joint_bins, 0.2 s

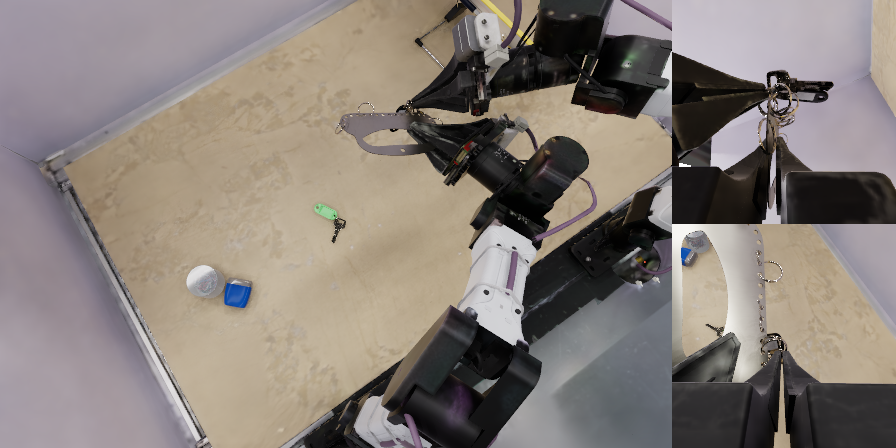R joints 28 83 67 -4 -29 -20, 360 -28 266, 49 81 -31, 87 -47 16, 2. L joints -67 109 72 23 -78 101, 326 -4 259, 98 20 -8, -15 40 -90, 5. Camera 159 252 809, 20 -14 -97, -55 -83 0

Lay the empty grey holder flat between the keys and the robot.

128 128 128 128 128 128 0 128 130 128 133 126 129 0
